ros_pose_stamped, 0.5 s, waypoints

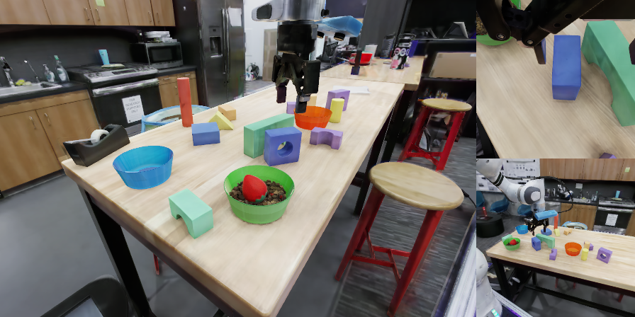R 455 3 124, 0 1 -100, 91 -42 -1, 86. Camera 156 430 276, 65 -58 -48, -67 -74 -2
pose: {position: {x: 0.4545, y: 0.0029, z: 0.1243}, orientation: {x: -0.841, y: -0.541, z: -0.001, w: 0.006}}
gripper: {position: 0.0856}

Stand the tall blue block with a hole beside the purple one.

pose: {position: {x: 0.4417, y: 0.0163, z: 0.1149}, orientation: {x: -0.847, y: -0.532, z: -0.001, w: 0.001}}
